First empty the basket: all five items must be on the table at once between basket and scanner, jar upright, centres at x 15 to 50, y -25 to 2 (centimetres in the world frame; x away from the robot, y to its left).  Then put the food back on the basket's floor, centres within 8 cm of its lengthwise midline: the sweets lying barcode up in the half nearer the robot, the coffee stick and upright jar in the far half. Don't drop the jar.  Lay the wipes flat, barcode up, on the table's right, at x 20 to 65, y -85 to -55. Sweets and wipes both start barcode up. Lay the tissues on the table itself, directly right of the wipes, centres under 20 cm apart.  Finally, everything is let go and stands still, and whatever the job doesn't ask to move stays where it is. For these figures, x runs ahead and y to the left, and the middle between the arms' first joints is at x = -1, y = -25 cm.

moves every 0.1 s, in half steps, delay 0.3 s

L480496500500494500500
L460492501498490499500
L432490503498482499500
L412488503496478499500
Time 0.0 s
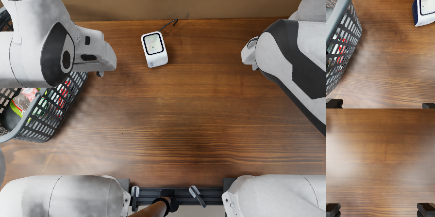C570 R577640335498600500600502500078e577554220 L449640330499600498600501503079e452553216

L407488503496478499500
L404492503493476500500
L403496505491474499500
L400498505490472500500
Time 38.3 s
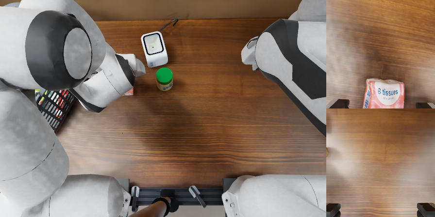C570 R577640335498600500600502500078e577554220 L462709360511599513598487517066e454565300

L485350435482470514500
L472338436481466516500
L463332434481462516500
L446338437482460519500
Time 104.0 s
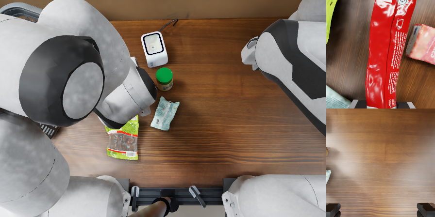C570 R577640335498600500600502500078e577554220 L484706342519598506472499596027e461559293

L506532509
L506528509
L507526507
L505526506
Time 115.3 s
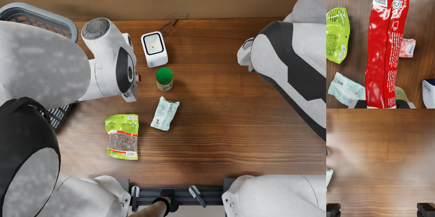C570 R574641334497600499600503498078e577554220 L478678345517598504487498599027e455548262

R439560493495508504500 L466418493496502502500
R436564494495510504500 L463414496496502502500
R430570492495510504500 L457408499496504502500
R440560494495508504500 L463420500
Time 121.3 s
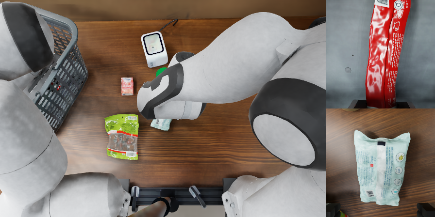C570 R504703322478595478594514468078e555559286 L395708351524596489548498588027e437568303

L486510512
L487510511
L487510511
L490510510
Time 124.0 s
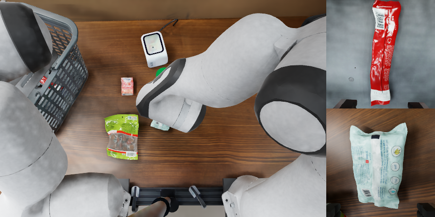C570 R506706319468594487591526467078e556561291 L390701354522597491549497587050e437567301

R478542514 L516392482493498500500
R476536513 L515396479493496500500
R472530515 L513394478493496500500
R471524516 L513400478493496500500
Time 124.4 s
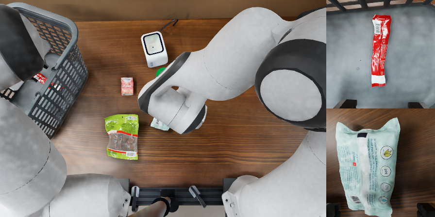C570 R507711318467594487591527468078e558565299 L390690356523597491549497587050e438561294

R471518516 L512408477493496500500
R477516515 L511430478493496500500
R478516514 L510442480492498501500
R481518513500500497500 L508450481492498501500
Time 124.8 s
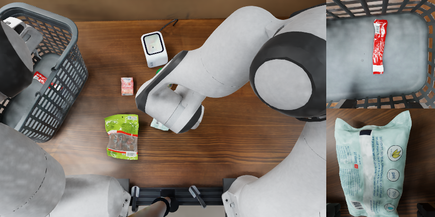C570 R505714319466593487590528467078e558568303 L390676356523597491549496587050e439556285

R482518512 L508454481492498501500
R480518510498500496500 L507458483492496501500
R481516509 L504464483490496503500
R486518510492500487500 L503472485490496503500
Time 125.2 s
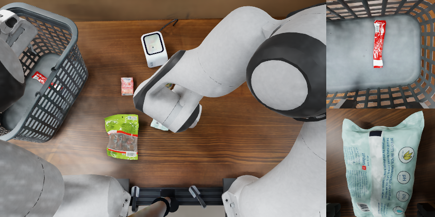C570 R503714320466593488590528468078e557569303 L391666355524597492549495587050e440553278

R489520509489500477500 L502480487490498503500
R490518507486500468500 L502486487490498503500
R485510504487500464500 L500488486490498503500
R486504502489500467500 L500488486490498503500
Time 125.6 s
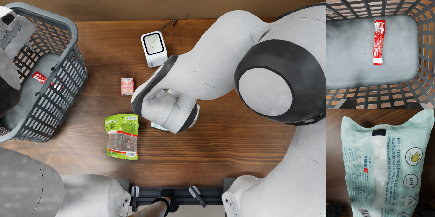C570 R502716321470595486591524467078e552569300 L391663355524597492549495587050e440552276

R489504505491502471500 L500488486490498503500
R497508508493502483500 L500488490493496503500
R502512511495502489500 L501488496
R505512511496500495500 L500492497
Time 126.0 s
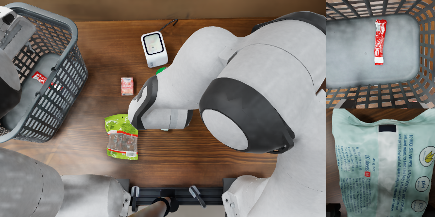C570 R500718320486597480594507467078e541568292 L391663354524597490549497587050e440551275

R505512511
R501512508498498496495
R501512508498498496495
R501512508498498496493
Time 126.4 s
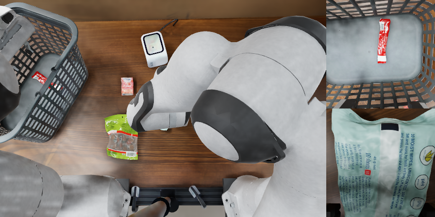C570 R500718320490597479594502466078e538568290 L391661353523597489547499588050e440551274

R500512507498500496493
R498510506500500497493
R498510503500500497493
R499510502498500499495
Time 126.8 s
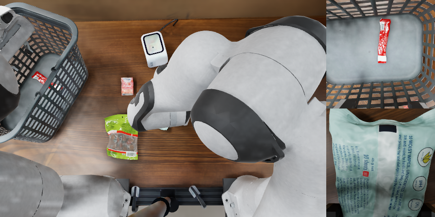C570 R501718321491597478594501466067e538568290 L391661353523597489547499588050e440551274

R500510500498500499495
R500510500500500500506
R500510500
R500510500
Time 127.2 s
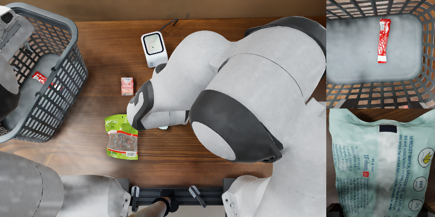C570 R500718321492597478594500466064e538569290 L391661353523597489547499588050e440551274

R500510500
R500510500
R500510500
R500510500
R500510500
R500510500
R500510500
R500510500
R500510500
R500510500
R500510500
R500490500 L517486493499500502509
R500472500 L533472484498498503509
R503458500 L554456472494496505506
R505444496 L571440462493492507500
R506430495 L581430455493492507500
R509438491 L565442460497492505500
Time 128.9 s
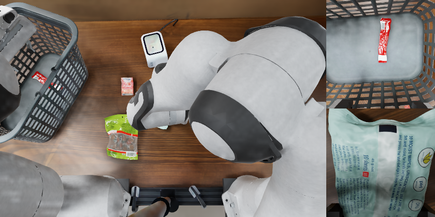C570 R500718322493597478594499466064e538568289 L393661353522597487547501588058e440551273

R532444486500498503500 L566446456497492508500
R556452481502494501500 L569450451494490508500
R574454479502492501500 L580448446493490510500
R567458482500492503500 L569456456494492508500
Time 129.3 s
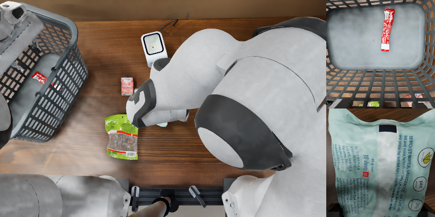C570 R500713323493597477594499466064e540566287 L402653349519597483544507589058e442548263

R576458490499490504500 L571460452497494508500
R584460499501488506500 L574466447497494508500
R597460505501486506500 L583470442495494507500
R582464502501488506500 L570474449498496506500
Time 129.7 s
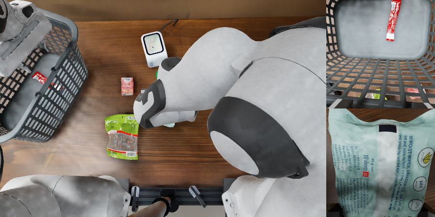C570 R508710322495597477595498468064e544562285 L412648345516597480541513591058e443547253

R583466505501488506500 L569494451496494509500
R584466506501486506500 L569512451494490513500
R593468510501486506500 L577528447490488515500
R574470506501488506500 L560524457492492511500
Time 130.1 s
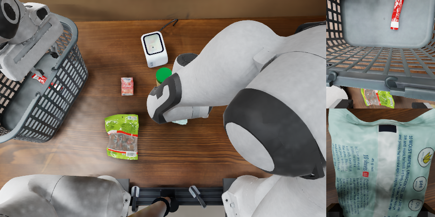C570 R519708324496597477596497472064e549560284 L422645339514596477538516591058e444547245

R575470509501490506500 L556534463491492513500
R576472510501490506500 L552542466491490516500
R584472516501488506500 L556554466490486517500
R571474511501490506500 L545548475494490515500
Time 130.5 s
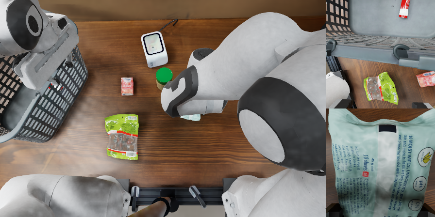C570 R530707327497597477597497476064e553559285 L432648334511596472534523591058e445547242

R572476512501490506500 L544558480494490515500
R574476513501490506500 L543566484494490515500
R582478516500488507500 L547576482492490514500
R567478513500490507500 L541564487495492511500
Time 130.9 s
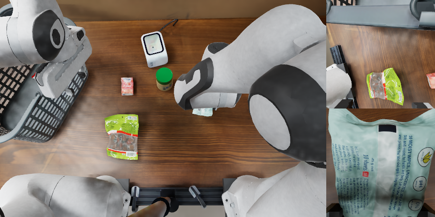C570 R542706331498597476598497480064e558558286 L440655329506594466527531591058e447547243

R567478516500490507500 L543568489495492511500
R568478522503490507500 L544572490495490511500
R575480526503488507500 L551580487495490511500
R561482521503490507500 L544568490495490507500
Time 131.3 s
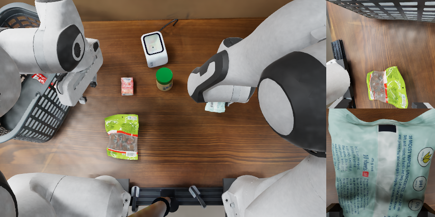C570 R554706335499597476598497483064e561558287 L446665325501592461522538590058e448546248

R565484522501490506500 L547572489495490507500
R569488524501488506500 L547574489495490507500
R578490529499486504500 L553582488495488507500
R563494522499488504500 L544568490497490505500
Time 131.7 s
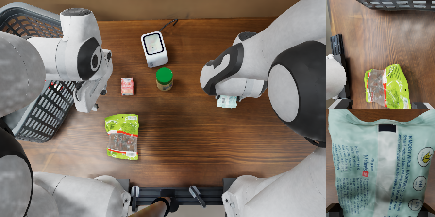C570 R564705339499597477599497486064e565558289 L452675323497591458517542589058e450547256

R566498525499488504500 L539562493497492505500
R569500527499488504500 L535554496498492503500
R578502531499486504500 L534554497498492503500
R561502524499488504500 L529540501499492502500
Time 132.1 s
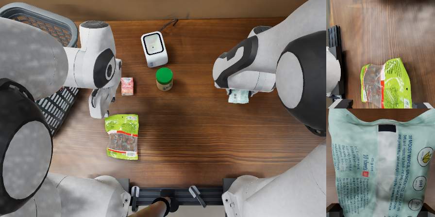C570 R575704343500597477599498490064e568558290 L458684321495589454513546588058e453548266

R566504525499488504500 L522528503500494500500
R569506527499486504500 L516514509503494500500
R578508531499486504500 L513506512504494498500
R560504523499488504500 L512502514504494498500
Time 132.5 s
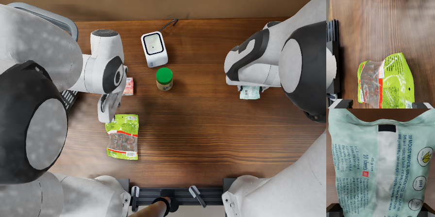C570 R586705347501597476600497494064e570560294 L461691318494588452510548587058e455550272

R560510523499488504500 L512502511504494498500
R552514520501488506500 L509502509
R542514517501490506500 L507504505
R529524511501492506500 L503504502
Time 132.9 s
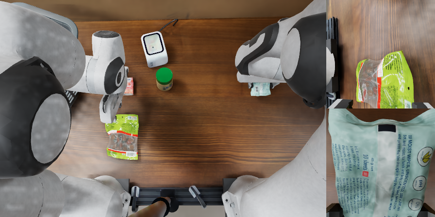C570 R597706351502597476600497499064e573563298 L462692319495588452509548587058e455550274

R514530508501494506500
R503532507501496506500
R495526507503496507500
R494522508505496506500
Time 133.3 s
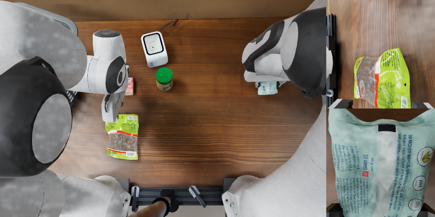C570 R604709353503597475600497502064e575566302 L463692320496588453508547588058e455550274

R494520508507498507500
R494518508507498507500
R495518507507500507500
R494518505507500507500
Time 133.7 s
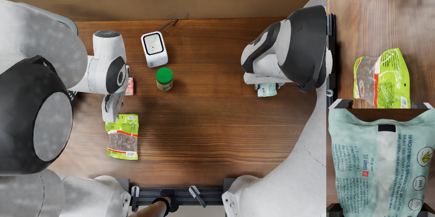C570 R605713353504596473600497504064e575569306 L463693320496588453508547588058e456550275

R494518505507500507500
R494512505508498506500
R493506507508498506500
R493504507508498506500
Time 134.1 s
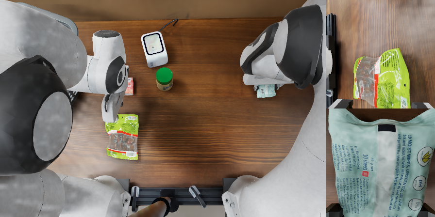C570 R605716353503596473600497503064e575570308 L463693320496588453508547588058e455550275

R492504504505498506500
R492504504505500506500
R492504504505500506500
R493502503505500506500
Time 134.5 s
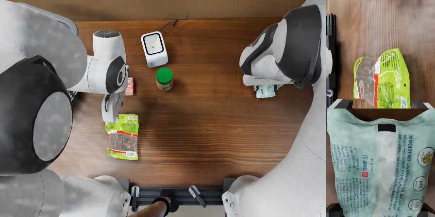C570 R605717353504596474600497504064e575571309 L463693320496588453508547588058e455550275

R496502502
R494500501
R494500501
R494500501
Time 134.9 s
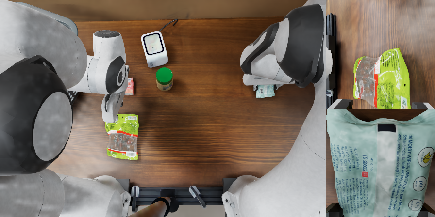C570 R605718354501597475600500504064e576571309 L463693320496588453508547588058e455550275

R494500501
R494500501
R496500499
R496500499
R496500499
R496500499
R496500499501500498515
R496500499501500498515
R497500498500500500510
R498498496
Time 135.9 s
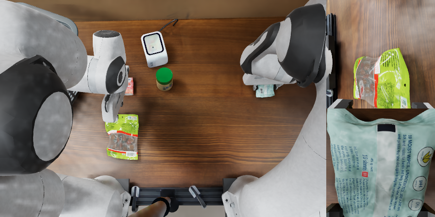C570 R604718354501597476600500504064e577571309 L463693320496588453508547588058e455550275

R501496496
R501496496
R501496496
R501496498
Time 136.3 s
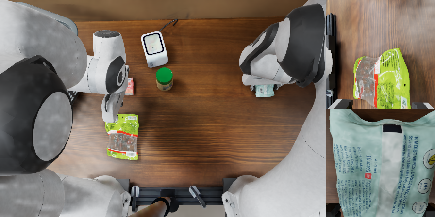C570 R604718354501597476600500504078e576571309 L463693320496588453508547588058e456551275

R502480501 L494520501
R501464506 L490542503500498500500
R500438510 L487572505500494500500
R497416510 L483594503497492500500
R495418507 L484588501497492500500
R494416501 L491576496496494499500
R495424494 L495558497
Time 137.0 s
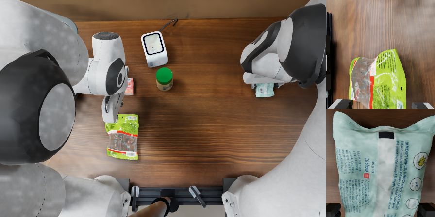C570 R604715355501597477600500504078e577570307 L462696321496589454506546589058e456552278

R495430489 L498544496
R495438487 L498536496
R495450487 L500528497
R495458487 L499528494
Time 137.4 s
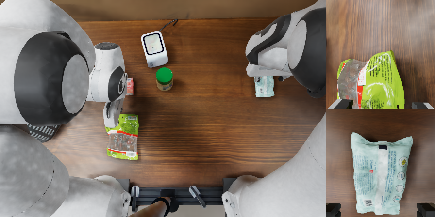C570 R604705358500597478600501503078e577564301 L460706319497588453504547588058e457556288

R497464488 L500526493
R498466489 L500528490
R498466489 L499528487
R498466489 L500528486
